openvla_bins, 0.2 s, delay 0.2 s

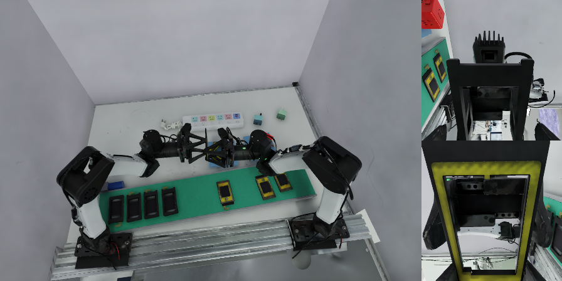R -7 51 864, -100 6 0, 4 55 83, 57. L -29 24 883, 100 -8 2, -2 -55 -84, 82. Camera 967, -3 -54 -84

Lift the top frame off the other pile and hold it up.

128 128 128 128 128 128 112 128 128 128 128 128 128 225
